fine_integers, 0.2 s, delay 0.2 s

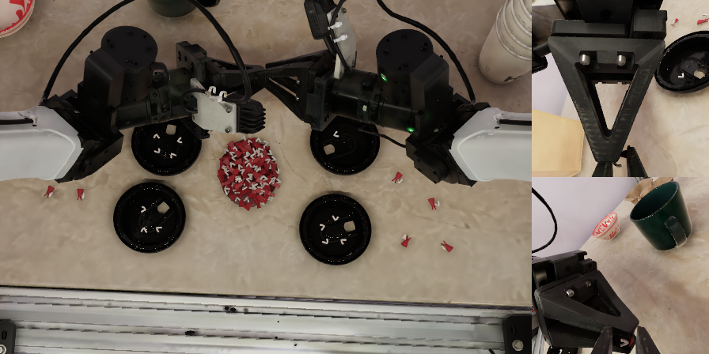R 320 -15 95, 35 89 -30, 64 -46 -62, 20. L 320 6 83, 32 -89 -33, -71 1 -70, 13. Camera 1 6 860, 24 -2 -97, -1 -100 1
32019,-1515,9520,-19030,-4710,-8402,2017,31991,572,8269,12244,-20611,16630,1327

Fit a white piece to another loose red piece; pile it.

29594,-4262,9178,-20067,-5330,-7982,2024,31847,533,8328,13257,-20078,15904,978
